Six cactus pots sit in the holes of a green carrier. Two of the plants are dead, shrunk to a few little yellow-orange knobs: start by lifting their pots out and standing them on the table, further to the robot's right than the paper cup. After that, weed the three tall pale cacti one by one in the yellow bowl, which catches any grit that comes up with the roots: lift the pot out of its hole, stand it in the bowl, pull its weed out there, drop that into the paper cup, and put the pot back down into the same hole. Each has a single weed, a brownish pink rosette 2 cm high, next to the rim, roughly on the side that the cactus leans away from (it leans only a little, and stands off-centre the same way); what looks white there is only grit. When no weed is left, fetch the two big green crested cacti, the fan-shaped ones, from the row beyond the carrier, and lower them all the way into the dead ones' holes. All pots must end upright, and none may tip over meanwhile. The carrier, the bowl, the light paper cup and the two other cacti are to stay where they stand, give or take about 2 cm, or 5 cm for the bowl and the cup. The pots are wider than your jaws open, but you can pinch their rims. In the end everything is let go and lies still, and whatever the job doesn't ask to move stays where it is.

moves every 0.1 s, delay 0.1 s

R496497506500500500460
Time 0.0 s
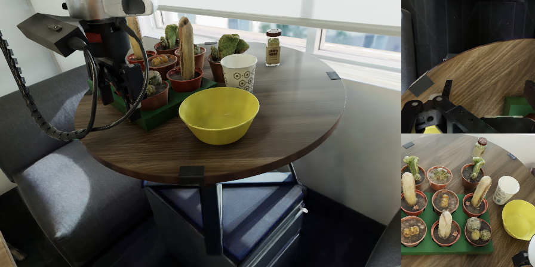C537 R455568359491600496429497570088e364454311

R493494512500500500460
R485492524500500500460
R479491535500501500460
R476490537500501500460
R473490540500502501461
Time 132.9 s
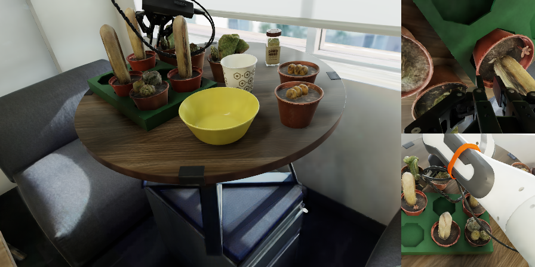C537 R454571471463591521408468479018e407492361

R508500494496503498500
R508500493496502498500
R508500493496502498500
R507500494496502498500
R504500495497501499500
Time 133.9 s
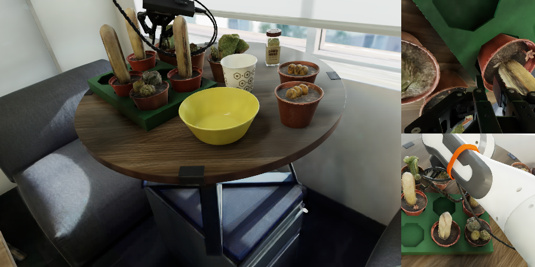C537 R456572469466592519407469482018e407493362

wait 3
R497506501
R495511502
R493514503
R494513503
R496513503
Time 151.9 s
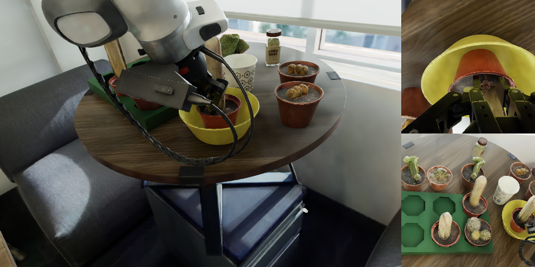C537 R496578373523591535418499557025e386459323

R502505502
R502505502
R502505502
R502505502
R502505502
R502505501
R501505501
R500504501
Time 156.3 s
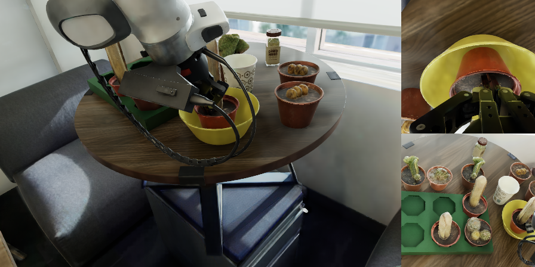C537 R496579374523591534417500556006e387460323

R499483498
R498476498
R499467497
R499462496
R505456493501502501494
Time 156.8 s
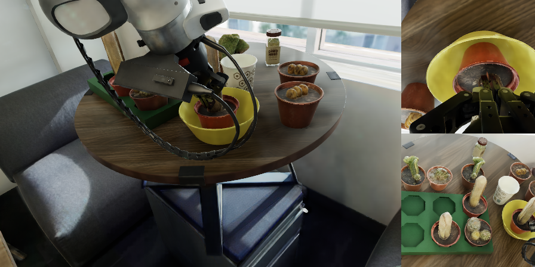C537 R496573372524591533418501557006e384458322

R510453490500503501494
R521450490499506502494
R530448491497510503494
R538453503496512504494
R544458514496513505494
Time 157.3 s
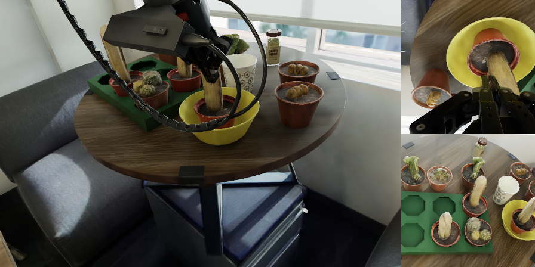C537 R500556368524592529422501562006e378456319

R544471529497513505494
R544484540497513505494
R540495546497511505494
R535506552497511506494
R531512554497511506494
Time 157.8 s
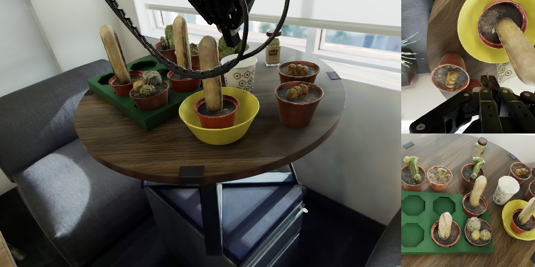C537 R511545376524595520434501575006e385459323

R528515555498511506494
R523513542499508504494
R518517541499508504494
R514521540498509505494
R511525545498510506494
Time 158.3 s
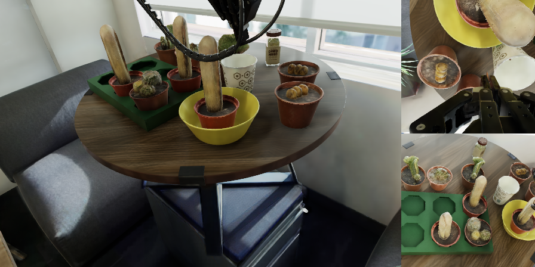C537 R516549390521597514444501583006e395465330

R510520538499508505494
R510523537499507504494
R509524533499507504494
R508524531499506504494
R506523529499506503494
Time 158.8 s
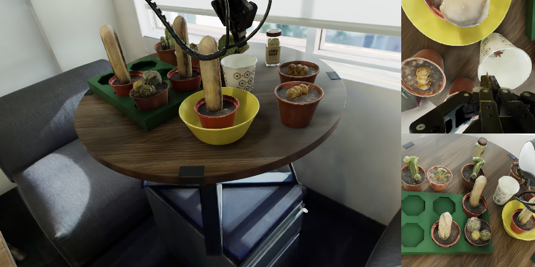C537 R516556402518598509453500588006e401470336

R506520526499504503494
R506518521499503502494
R506516517
R506515514
R505514513
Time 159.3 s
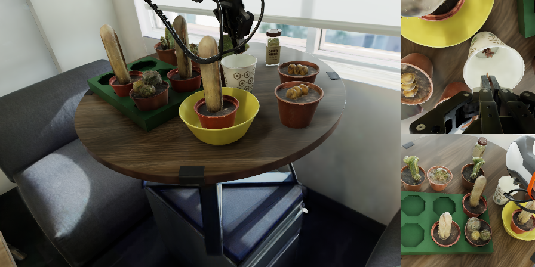C537 R516561408516598507458501591006e405474341

R505514513
R504514514501500501494
R505513514
R505511513
R506509511
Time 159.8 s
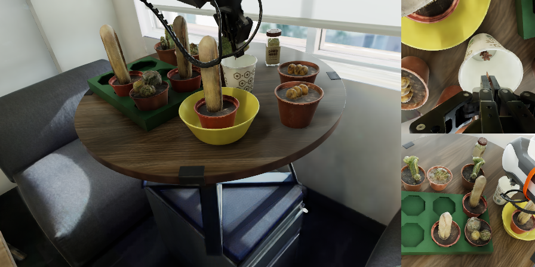C537 R516564409516599506458501591006e405476342

R506507510
R506507510
R506506510
R506506510
R506506509
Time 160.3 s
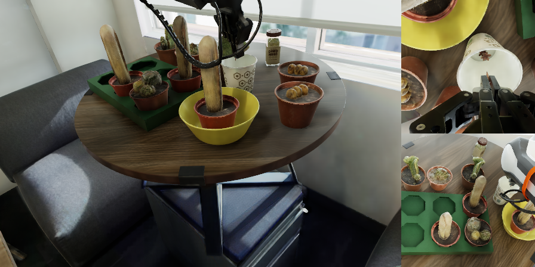C537 R516565410515599506458501591006e406476342

R504505507
R503503505
R501501503
R499499501
R498498501
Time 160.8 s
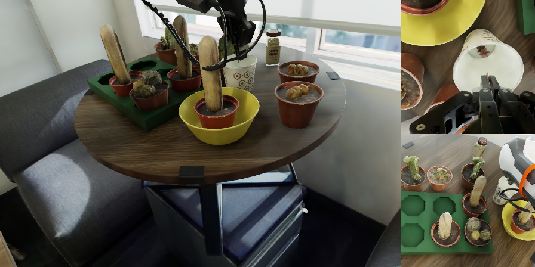C537 R518567412516599506458501591006e408479344

R498498500
R497498500
R497499499
R498499499
R498499499
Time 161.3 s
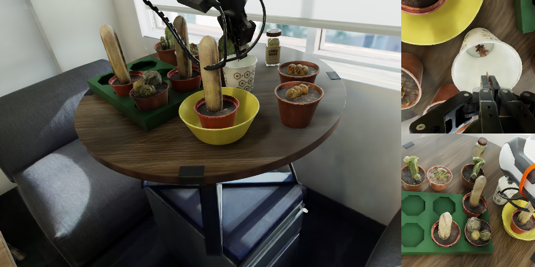C537 R518566412516599507458500591006e408479344

R498499499
R498499498
R498499498
R498499498
R498499498
R498500498
R498501498
R498501498
R498501499
hold
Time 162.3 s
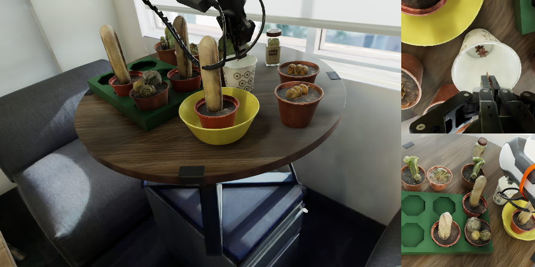C537 R517566412515599507458500591006e407478343

hold
hold
hold
hold
R501499500500501500520
R501499500500501500521
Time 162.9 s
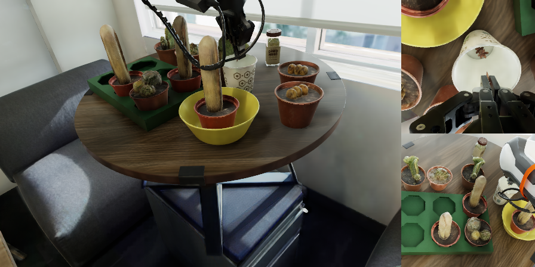C537 R517566412515599507458500591006e407478343

R501499500500501500519
R501499500500501500511
R501498501
R501498501
R500489494499501502493
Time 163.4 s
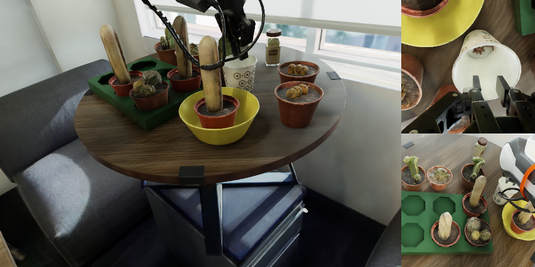C537 R517566412515599507458500591026e407478343

R500481487499502503493
R498475474499504508495
R497473464499506512500
R498476464499506513500
R499481460499507515500
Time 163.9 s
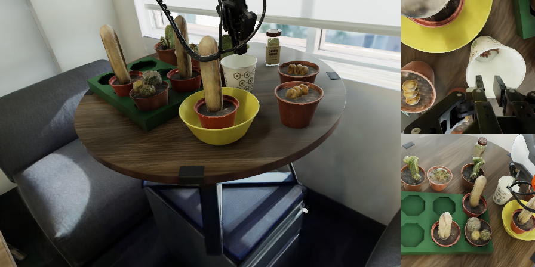C537 R516560405509599507463497593019e407476340

R499487459499507516500
R500492464499507515500
R502498462500507515500
R502504461501507516500
R503507465501507515500
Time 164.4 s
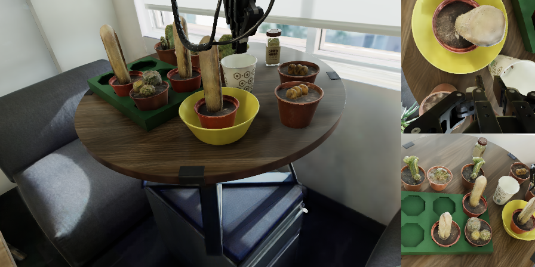C537 R514554389491599507473490596019e410477335

R501512463501507516500
R499516463501508517500
R498517468501507515500
R495522472502507515500
R492525477502506514500
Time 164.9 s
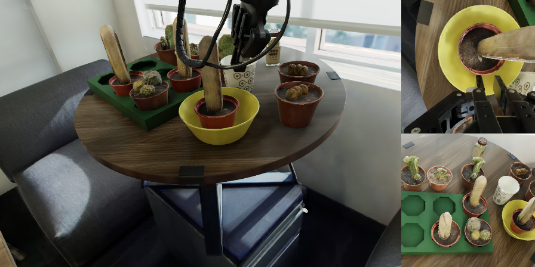C537 R511558374472595512486483598019e416481330

R490525481502506513500
R491521485501505511500
R491519490500503508500
R491517494500502506500
R491516496500502505500
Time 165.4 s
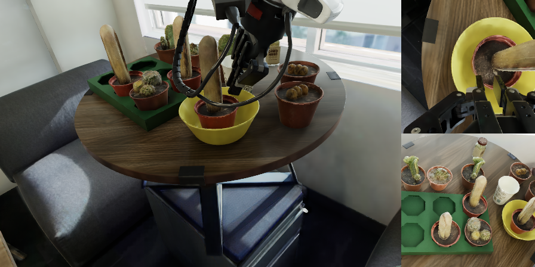C537 R508565367461590518495478597019e419484327

R492514497499501504500
R494513496499501503500
R495512496
R496512496499501502500
R496512495
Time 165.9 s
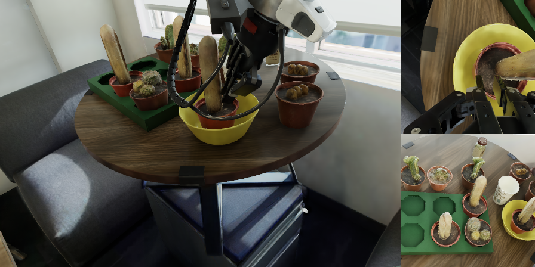C537 R504569367457588519497478597019e420484327

R498510496
R500508496
R501505497
R501503497
R502503497
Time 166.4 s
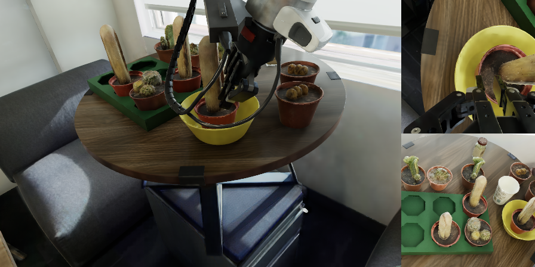C537 R503571367456588519497478597019e420484327

R501502497
R501502499
hold
hold
hold
